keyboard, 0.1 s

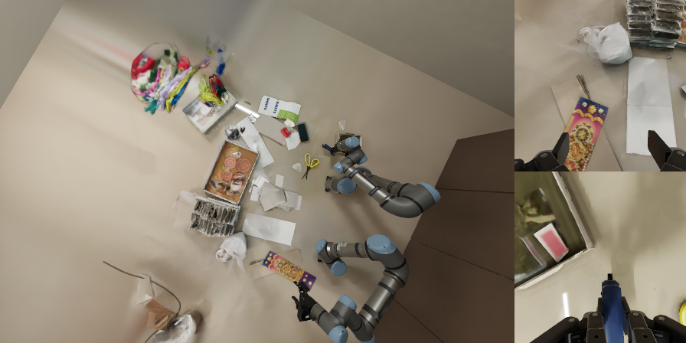R 637 1364 242, 0 100 0, -51 0 -86, 21. L 221 1011 -676, -48 88 7, 13 -1 99, 88. Camera 1434, 0 100 4, 100 0 0

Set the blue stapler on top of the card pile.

R> a15 r3 s15 q1 x21
